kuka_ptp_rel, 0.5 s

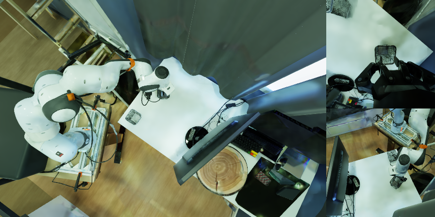R joints 67 36 -30 -103 27 135 18, 501 428 167, 0 5 -100, -10 99 5, 45. Camera 543 128 1143, -2 16 -99, 99 13 0

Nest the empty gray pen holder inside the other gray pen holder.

PTP_REL {A1 -0.02, A2 1.24, A3 0.01, A4 2.04, A5 -0.11, A6 -1.35, A7 0.54}
GRIP(45.1)
